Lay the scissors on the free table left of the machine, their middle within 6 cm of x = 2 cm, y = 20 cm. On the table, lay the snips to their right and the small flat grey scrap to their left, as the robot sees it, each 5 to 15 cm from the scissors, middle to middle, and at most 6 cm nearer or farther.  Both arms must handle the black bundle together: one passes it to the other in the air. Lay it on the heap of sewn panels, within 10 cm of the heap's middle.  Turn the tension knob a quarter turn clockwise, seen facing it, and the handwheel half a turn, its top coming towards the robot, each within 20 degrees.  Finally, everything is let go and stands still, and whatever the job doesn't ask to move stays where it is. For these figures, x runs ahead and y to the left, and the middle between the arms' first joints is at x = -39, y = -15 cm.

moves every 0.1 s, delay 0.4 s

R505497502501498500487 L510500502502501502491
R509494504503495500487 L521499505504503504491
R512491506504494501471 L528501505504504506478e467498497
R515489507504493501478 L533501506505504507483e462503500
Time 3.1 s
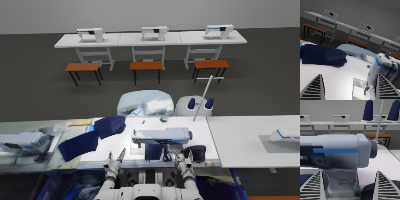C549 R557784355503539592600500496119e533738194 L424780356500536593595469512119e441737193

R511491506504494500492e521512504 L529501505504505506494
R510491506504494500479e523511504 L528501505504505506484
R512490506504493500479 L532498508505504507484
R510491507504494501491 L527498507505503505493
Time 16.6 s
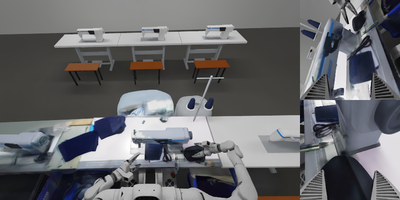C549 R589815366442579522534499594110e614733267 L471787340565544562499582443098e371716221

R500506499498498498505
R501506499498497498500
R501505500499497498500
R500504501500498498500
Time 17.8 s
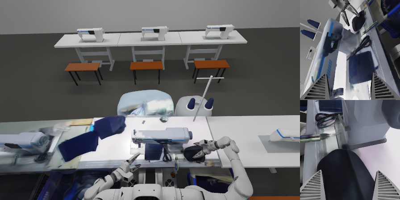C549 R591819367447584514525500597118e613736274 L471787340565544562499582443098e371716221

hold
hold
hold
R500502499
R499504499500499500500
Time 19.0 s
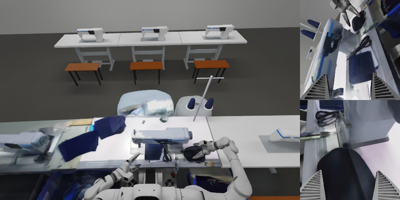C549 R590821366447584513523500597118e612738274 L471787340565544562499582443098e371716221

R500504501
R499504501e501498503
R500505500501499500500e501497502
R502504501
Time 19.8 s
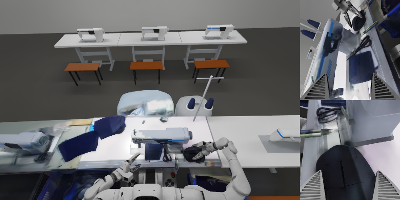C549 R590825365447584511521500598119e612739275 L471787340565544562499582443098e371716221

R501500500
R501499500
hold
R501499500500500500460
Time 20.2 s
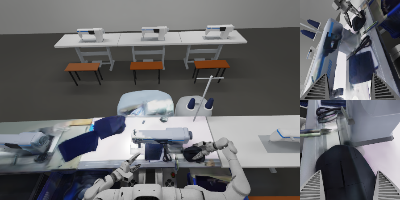C549 R589825365447584512521499598120e612739275 L471787340565544562499582443098e371716221

R501499500500500501460
R502497501500501500460
R502499500500501499460
R503500500500501499460
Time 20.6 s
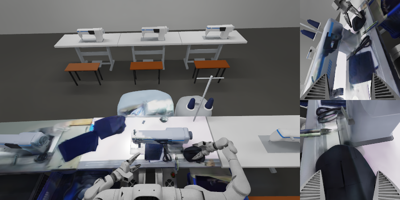C549 R589825365447584512521500598111e612739275 L471787340565544562499582443098e371716221

R502501499500501500460
R501500499499500500466
R501499499499500500467
R501498500500500500467e502495500
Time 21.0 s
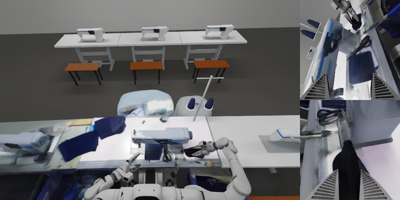C549 R589823366446584512521499598040e612738275 L471787340565544562499582443098e371716221

R501497499
R501489500
R499482500
R503474497
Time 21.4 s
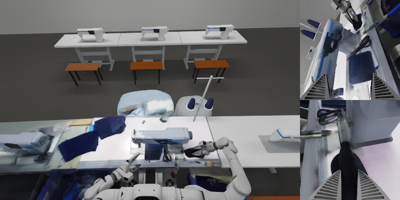C549 R589823365446584512521500598034e612737275 L471787340565544562499582443098e371716221

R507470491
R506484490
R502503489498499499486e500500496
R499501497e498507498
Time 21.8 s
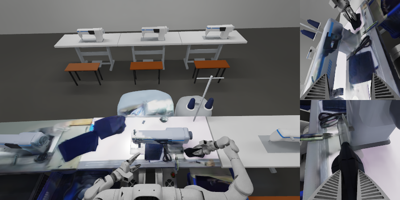C549 R590818365446583512521499598033e614733274 L471787340565544562499582443098e371716221

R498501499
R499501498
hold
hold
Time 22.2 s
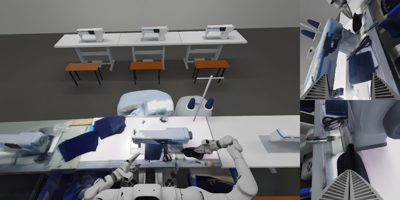C549 R592812364447584512521499598000e616727272 L471787340565544562499582443098e371716221

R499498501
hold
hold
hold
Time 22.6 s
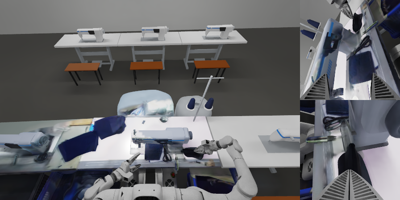C549 R591812363447584512521500598000e616728272 L471787340565544562499582443098e371716221

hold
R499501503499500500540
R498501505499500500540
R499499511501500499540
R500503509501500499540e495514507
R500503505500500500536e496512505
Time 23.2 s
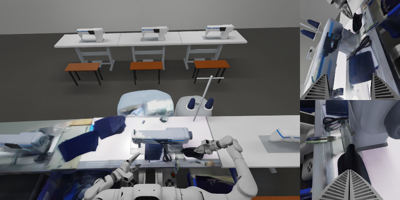C549 R591812363446584511521500598006e616728272 L471787340565544562499582443098e371716221

R499502505501500501519
R501504503500500500506
R501506502
R501506503
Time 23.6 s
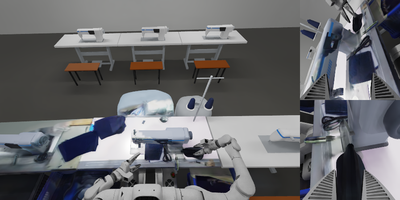C549 R590813365447584511521501598067e614732274 L471787340565544562499582443098e371716221

R502505502
R502504501
R502502500
R501502500
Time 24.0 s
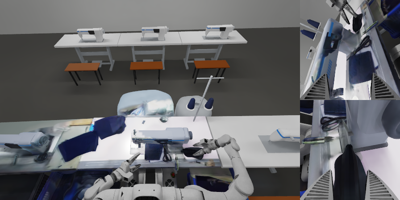C549 R590815366446583511521501598078e614734276 L471787340565544562499582443098e371716221

R502502500
R502502499
hold
hold
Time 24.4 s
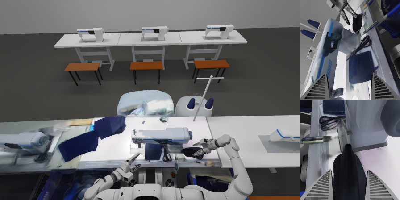C549 R590816366446583511521501598078e613735276 L471787340565544562499582443098e371716221

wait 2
R501502500
R501505500
R500506501501500499500
R499503502
R499503500
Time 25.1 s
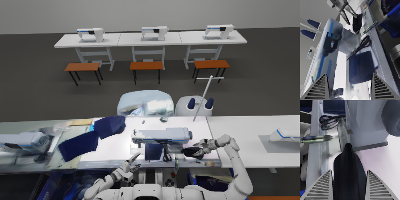C549 R590816366446584511521501598078e613735276 L471787340565544562499582443098e371716221

R500504501
R499505501
R499503501
R500503501500500500495
